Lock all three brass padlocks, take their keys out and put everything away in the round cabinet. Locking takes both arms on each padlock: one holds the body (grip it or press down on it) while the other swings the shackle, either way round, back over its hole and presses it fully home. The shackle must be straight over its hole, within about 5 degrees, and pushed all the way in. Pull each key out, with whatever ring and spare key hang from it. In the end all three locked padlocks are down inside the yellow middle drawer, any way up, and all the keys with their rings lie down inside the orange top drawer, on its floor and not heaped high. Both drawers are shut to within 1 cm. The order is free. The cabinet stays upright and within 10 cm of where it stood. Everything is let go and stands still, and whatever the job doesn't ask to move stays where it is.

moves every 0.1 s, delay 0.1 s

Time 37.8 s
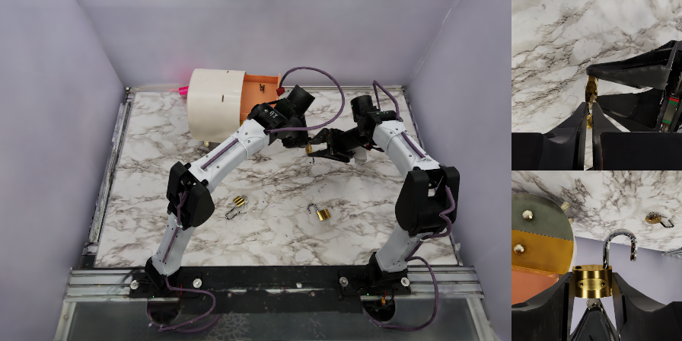C560 R542704386442580515499519402037 L537693386543577547589454494006

R498497501 L480461497503501500496
R502501502 L477447499506502498496
R506508505502500496490 L475429503513503495496
R510514508504500492490 L473411506519503493496
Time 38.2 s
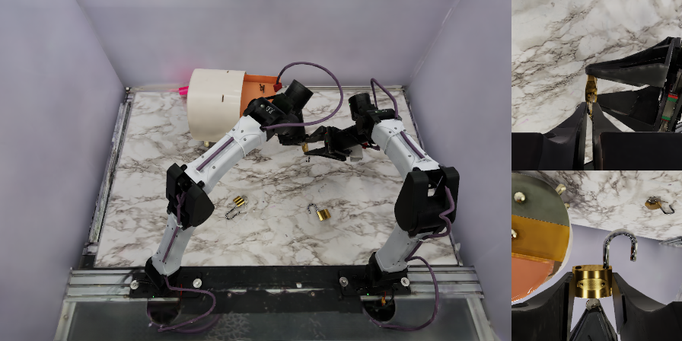C560 R538700385437576514502520402037 L534688384541578547590457494006

R511525517510495484490 L467395511525502491496
R510533524516490477490 L459382513530501490496
R512544534523483469490 L450381509532500492496
R516553541528478462490 L445387504532500495496
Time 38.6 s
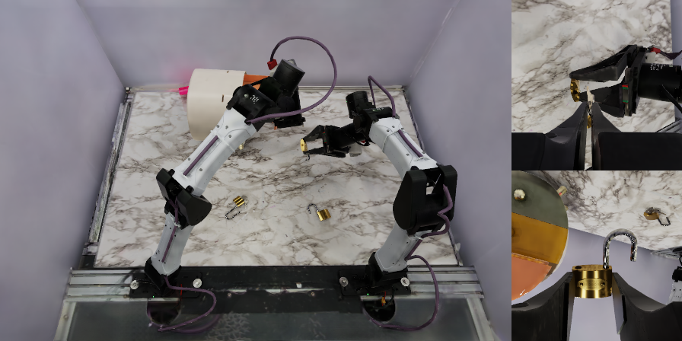C560 R538702387442579517512529405037 L530666389547565560586452483005

R526558541528475456490 L441396505533498499496
R534558540528474452490 L439403508534497502496
R545553534525473448490 L439425519533495508496
R553549529523473446490 L441440529532494512496
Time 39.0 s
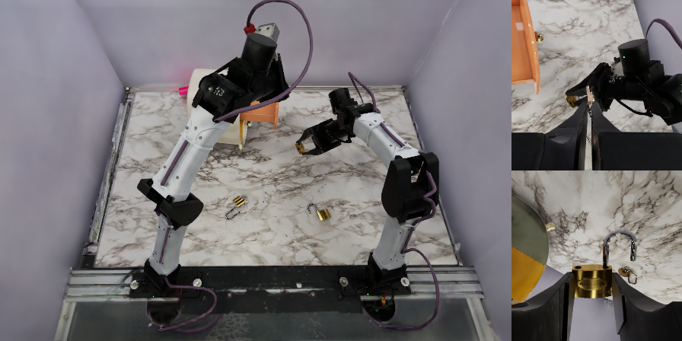C560 R539714395463590525548541422037 L518641394548544576585457471005

R560543522518474445490 L452470542526494516496
R564539518514475445490 L463492551521494518497
R561539513509481452490 L476517553513496518497
R556541508505486458490 L486537553507497518497
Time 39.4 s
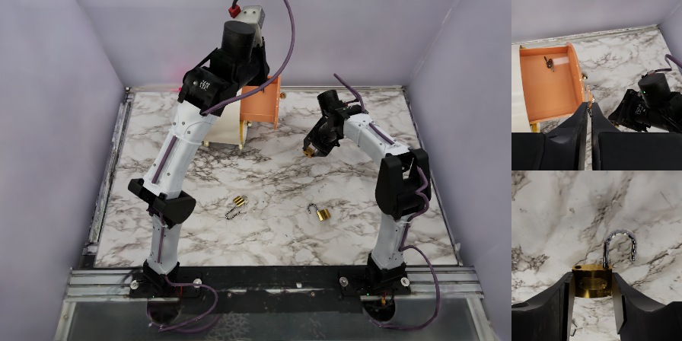C560 R548723399491593535581527449037 L506637406538535586592476469005

R546543505502494469490 L492555550502498517497
R537543504501498477490 L492563546499498516497
R529537505502501483490 L490557538499499513497
R525531506502503486490 L489545534501499510497
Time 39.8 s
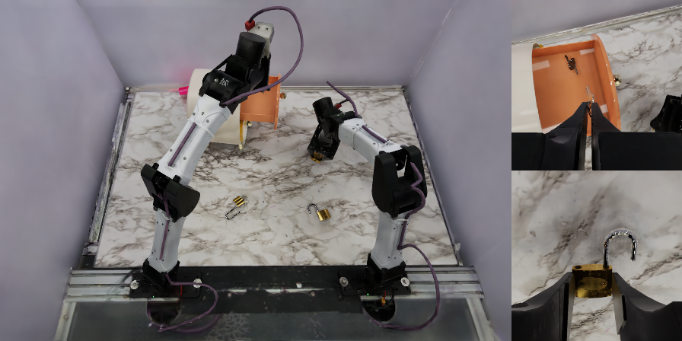C560 R554731399506593536591510460037 L506661419530546583595492471005

R524524506503504488490 L488528526503499506497
R523521506502505489490 L489516520504499504497
R523519503502505489490 L490500513505499502497
R523517503501505489490 L490488510506499500497
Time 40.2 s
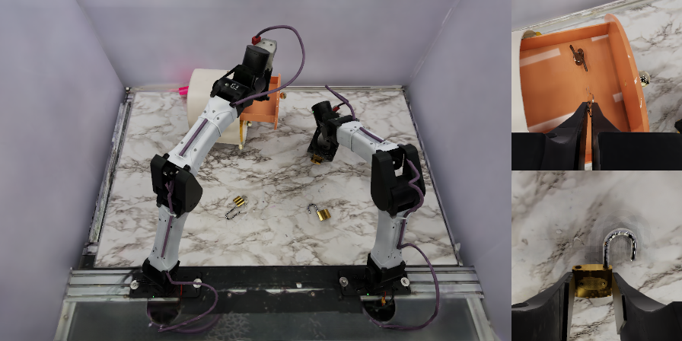C560 R555735400506592538592510461037 L505677425526553581596498471005

R523517502501505488490 L490485508506499500497
R523516501501505488490 L490485507505499500497
R523516502501505488517 L489487506504499500497
R522514501500505489517 L489487505504499500497
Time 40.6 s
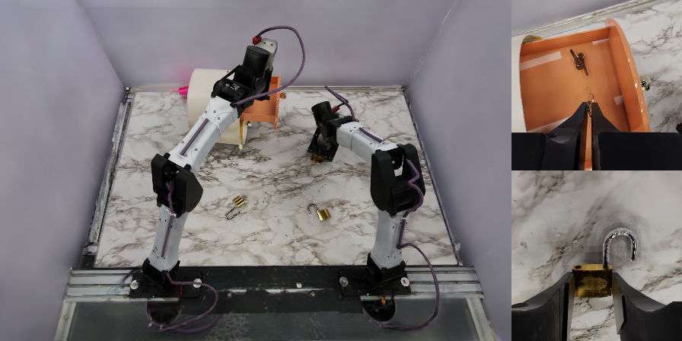C560 R556736400508592538592509461037 L505677426526551582596499470005

R518509502500504491517 L490488504504499500497
R515503502501503493500 L493489502503500499497
R512501500501503495500 L497490499
R508501499500502497500 L500488497
